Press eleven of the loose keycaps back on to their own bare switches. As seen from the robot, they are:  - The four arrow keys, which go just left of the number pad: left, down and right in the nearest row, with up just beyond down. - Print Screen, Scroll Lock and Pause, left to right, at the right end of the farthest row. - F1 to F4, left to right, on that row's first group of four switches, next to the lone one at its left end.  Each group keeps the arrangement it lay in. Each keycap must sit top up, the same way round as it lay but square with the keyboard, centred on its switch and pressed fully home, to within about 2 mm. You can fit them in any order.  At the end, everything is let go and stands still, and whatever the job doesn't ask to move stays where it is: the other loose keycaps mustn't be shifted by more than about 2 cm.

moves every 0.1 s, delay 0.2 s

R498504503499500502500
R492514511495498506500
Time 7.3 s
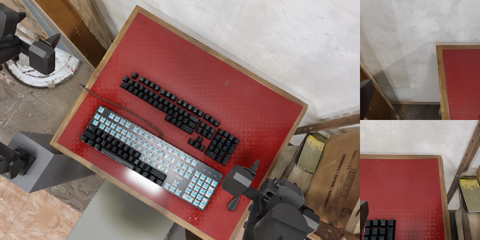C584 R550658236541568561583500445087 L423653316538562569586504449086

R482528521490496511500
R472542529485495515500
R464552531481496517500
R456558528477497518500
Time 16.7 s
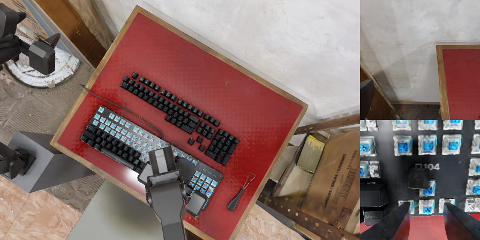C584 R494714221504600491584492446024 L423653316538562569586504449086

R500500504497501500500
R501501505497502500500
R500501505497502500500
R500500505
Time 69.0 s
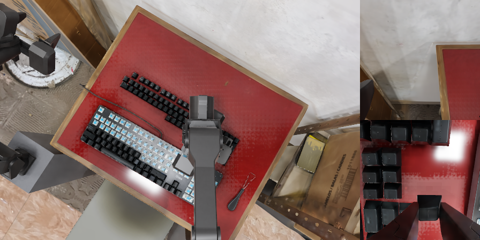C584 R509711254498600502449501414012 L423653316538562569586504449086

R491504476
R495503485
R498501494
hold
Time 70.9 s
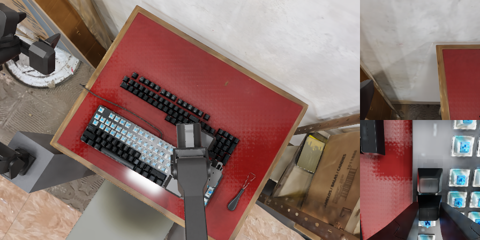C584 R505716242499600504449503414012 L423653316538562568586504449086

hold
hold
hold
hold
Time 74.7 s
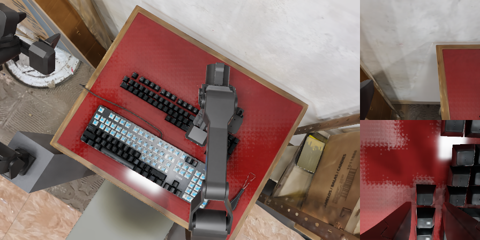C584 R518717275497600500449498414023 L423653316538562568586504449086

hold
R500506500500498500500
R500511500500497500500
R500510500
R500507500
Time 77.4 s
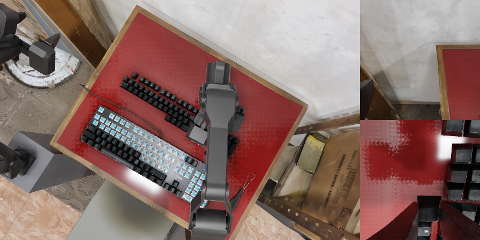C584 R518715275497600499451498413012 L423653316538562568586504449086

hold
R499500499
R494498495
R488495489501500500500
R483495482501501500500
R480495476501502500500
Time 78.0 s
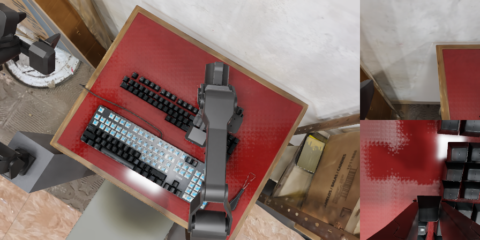C584 R516714273497600500452498412012 L423653316538562568586504449086

R479495471501502500500
R478497467502501500500
R479499465
R482502463501501500500
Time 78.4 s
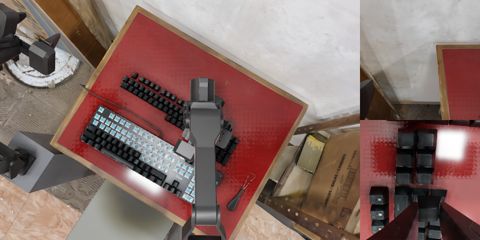C584 R508711262497600502450500413012 L423653316538562568586504449086

R485503464501502500500
R488504468
R492504475
R496502485501501500500
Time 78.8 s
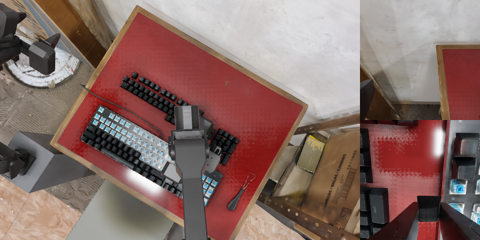C584 R502712248497600504449502414012 L423653316538562568586504449086

R498501493
hold
hold
hold
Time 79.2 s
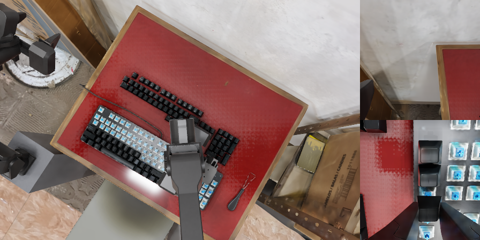C584 R501712244497600505448502415012 L423653316538562568586504449086

hold
R500502500
R500504500
R500504500
R500505500
R500505501
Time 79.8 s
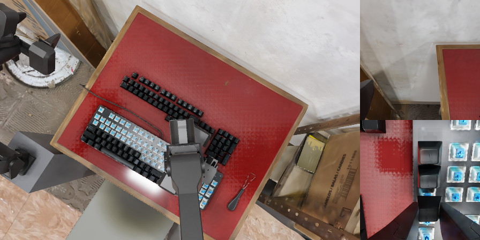C584 R501713244497600505448503415012 L423653316538562568586504449086

R500505500
R499504499
R500505500
R500505500
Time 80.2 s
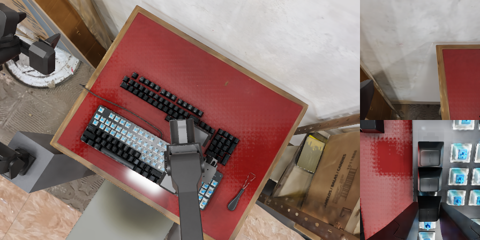C584 R501715244497600505448503415012 L423653316538562568586504449086

R500505500
R500505500
R500505500
hold
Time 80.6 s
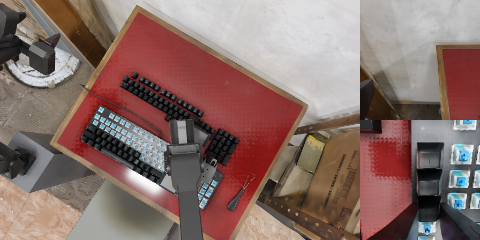C584 R501717245497600505448503415012 L423653316538562568586504449086

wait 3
R500501500500501500514
R500501500500501500511
R500500500500500500506
hold
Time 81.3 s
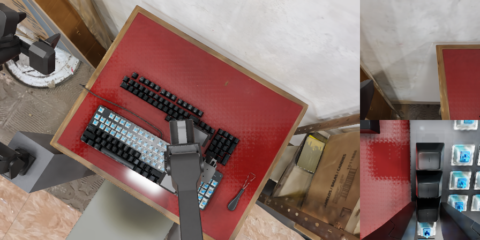C584 R501717245497600505447503415026 L423653316538562568586504449086

hold
hold
hold
hold
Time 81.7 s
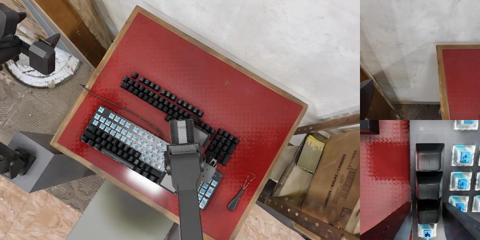C584 R501717245497600505447503415022 L423653316538562568586504449086

R500495500
R500490500
R500486500
R499486499
R499491499
R500497500
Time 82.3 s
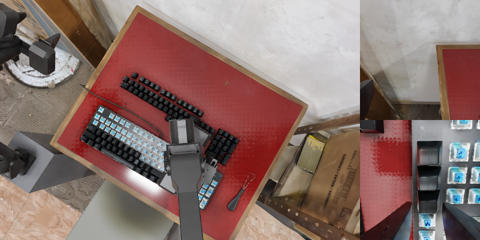C584 R501713245497600505447503415022 L423653316538562568586504449086

hold
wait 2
R511490498
R535467492
R553450484
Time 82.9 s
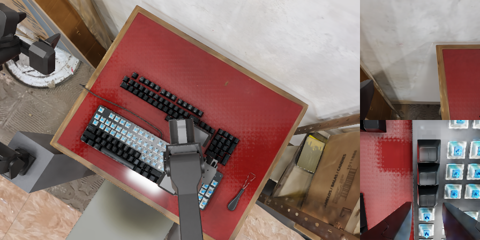C584 R502711245497600505447503415022 L423653316538562568586504449086

R545456483
R521479489
R503496497
hold
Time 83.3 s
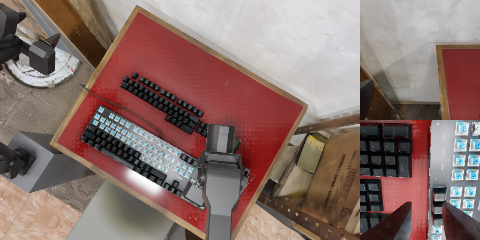C584 R518695239497600505447503415022 L423653316538562568586504449086

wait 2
L502501501500501501500
L509504502499505504500
L518508503497509509500
L528513504496514514500
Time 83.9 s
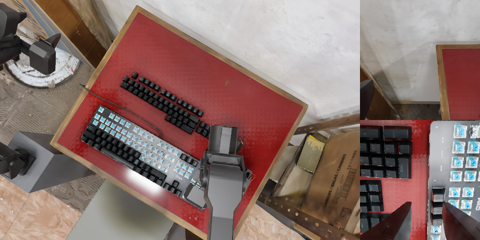C584 R518695239497600505447503415022 L424653316538563567585505447086

L536518505496519517500
L542524503495523520500
L547530500495527521500
L551536496495530522500
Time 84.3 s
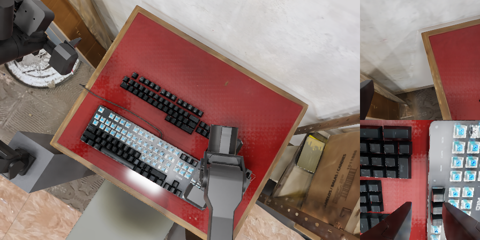C584 R518695239497600505447503415022 L438661318538576553566518427086

L553541491494532523500
L553546486494533523500
L550548480494534522500
L546550476494533520500
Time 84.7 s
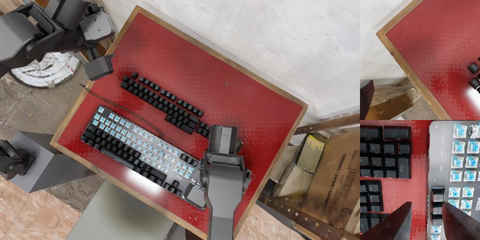C584 R518695239497600505447503415022 L458678315530591529521524405086

L540550474494532518500
L533548473494530516500
L527542473495526514500
L520534476496521511500
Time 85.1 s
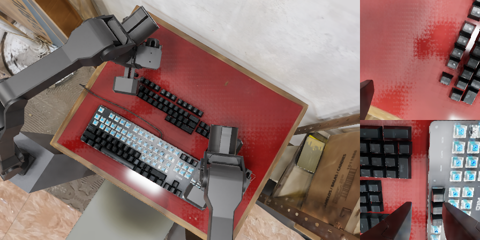C584 R518695239497600505447503415022 L475698304514599510472514405086

L513525482497516508500
L508515489498510505500
L503506497499504502500
hold
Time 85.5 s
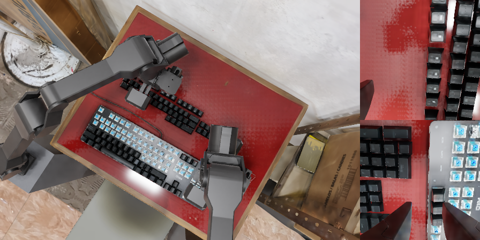C584 R518695239497600505447503415022 L481709296503600502449503414086

hold
hold
hold
hold
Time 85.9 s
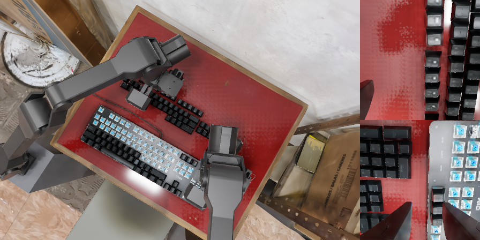C584 R518695239497600505447503415022 L481710297503600502449503414086

L500502499500500500460
L500505499500500500460
L500506499500500500460
L500506500500500500472
L499505499500500501494
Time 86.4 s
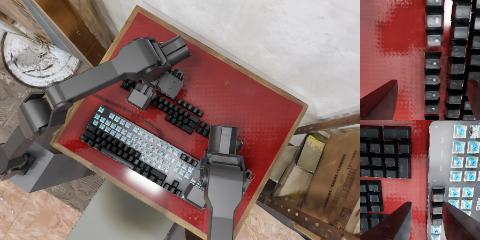C584 R518695239497600505447503415022 L481711296503600502449503414029

L500505499
L500505499
L500506500
L499505500
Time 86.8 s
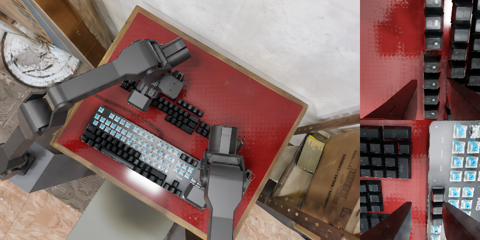C584 R518695239497600505447503415022 L481713296503600502448503414022

L499505500
L499504499499500501500
L500504499
L500505500
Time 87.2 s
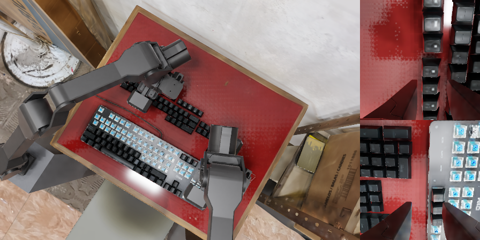C584 R518695239497600505447503415022 L481715296502600501448502414022

L500506499
L500504499
hold
hold
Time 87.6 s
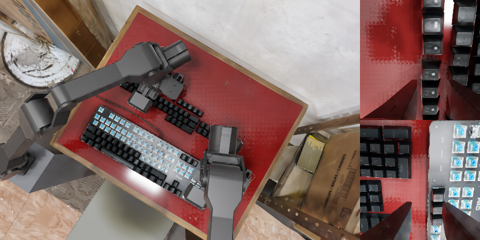C584 R518695239497600505447503415022 L481717296502600501448502414022

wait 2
L500506500
L501510500500501500500
L501509500
L501508500
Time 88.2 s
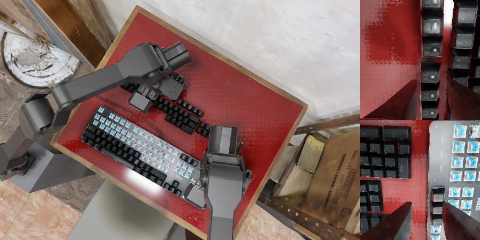C584 R518695239497600505447503415022 L481719296502600501448502414022

L500508500
L500507500
L499506500
L500504500
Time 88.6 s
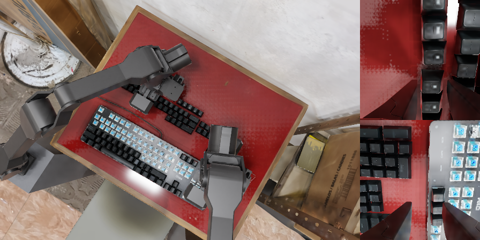C584 R518695239497600505447503415022 L481722296502600501448502414022

L500503500
L500501500500501499486
L500500500500501499486
L500499500500500500494
